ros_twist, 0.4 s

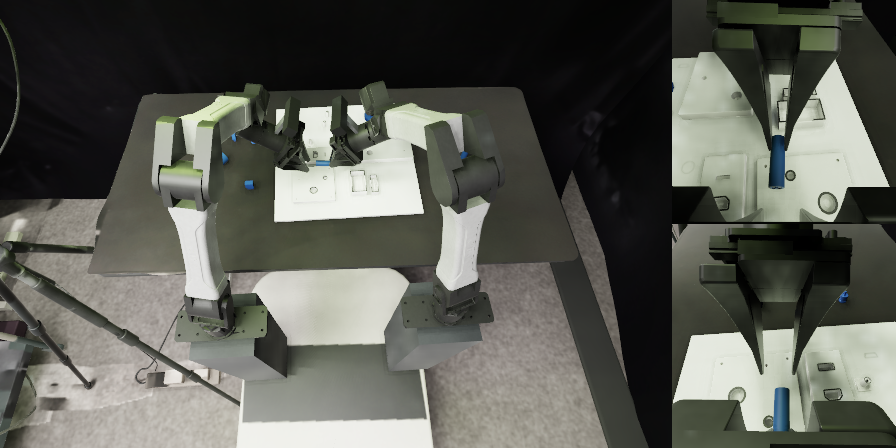R 383 -20 64, 8 81 -58, 100 -10 0, 11. L 386 55 59, -8 -82 -57, -100 9 1, 31. Camera -192 2 830, 46 -2 -89, -6 -100 -1

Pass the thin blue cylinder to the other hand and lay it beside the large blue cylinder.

right_twist: {linear: {x: -0.001, y: -0.001, z: 0.001}, angular: {x: 0.00, y: 0.00, z: 0.00}}
right_gripper: {position: 0.000}
left_twist: {linear: {x: -0.001, y: -0.012, z: 0.002}, angular: {x: 0.00, y: 0.00, z: 0.00}}
left_gripper: {position: 0.030}
